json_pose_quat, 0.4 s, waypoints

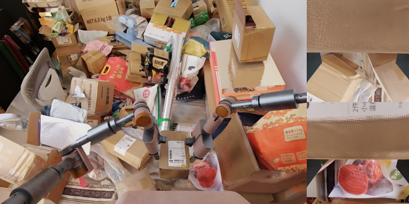R 408 -125 273, -9 29 -95, 99 -6 -11, 78. L 421 28 274, -12 -22 -97, -99 6 11, 78. Camera 8 24 1074, 67 3 -74, 1 -100 -2
{"right": {"position": [0.408, -0.125, 0.273], "rotation": [0.137, -0.726, -0.670, -0.067], "gripper": 0.078}, "left": {"position": [0.421, 0.028, 0.274], "rotation": [0.119, 0.686, -0.716, 0.038], "gripper": 0.078}}

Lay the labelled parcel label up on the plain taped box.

{"right": {"position": [0.349, -0.047, 0.301], "rotation": [0.117, -0.762, -0.629, -0.098]}, "left": {"position": [0.380, 0.089, 0.302], "rotation": [0.112, 0.638, -0.760, 0.059]}}
